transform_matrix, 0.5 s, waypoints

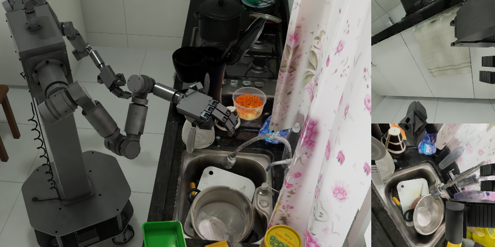R 517 -577 326, 51 8 -85, -2 100 8, 123, tips -60 -28 152, -102 -168 146, -78 -190 142, -5 -90 64. L 448 389 -170, 81 35 -47, 35 -93 -9, 122, tips -62 50 146, -92 188 127, -71 214 122, -11 105 32. Base. Head 0 48. Camera -128 -1710 1516, 31 66 -68, 91 -42 0
right matrix: -0.857 -0.024 0.514 0.517 0.019 0.997 0.078 -0.577 -0.514 0.077 -0.854 0.326; gripper: 0.123; thumb: -0.060 -0.028 0.152; index: -0.102 -0.168 0.146; middle: -0.078 -0.190 0.142; ring: -0.005 -0.090 0.064
left matrix: 0.470 0.351 0.809 0.448 0.094 -0.932 0.350 0.389 0.877 -0.088 -0.472 -0.170; gripper: 0.122; thumb: -0.062 0.050 0.146; index: -0.092 0.188 0.127; middle: -0.071 0.214 0.122; ring: -0.011 0.105 0.032
base: 0.000 0.000 0.000
head: 0.000 0.846

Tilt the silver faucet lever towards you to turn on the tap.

right matrix: -0.855 -0.020 0.518 0.517 0.022 0.997 0.075 -0.578 -0.518 0.075 -0.852 0.325; thumb: -0.060 -0.029 0.152
left matrix: 0.467 0.348 0.813 0.448 0.101 -0.934 0.342 0.390 0.879 -0.078 -0.471 -0.170; gripper: 0.124; thumb: -0.061 0.050 0.146
base: 0.023 0.001 0.049
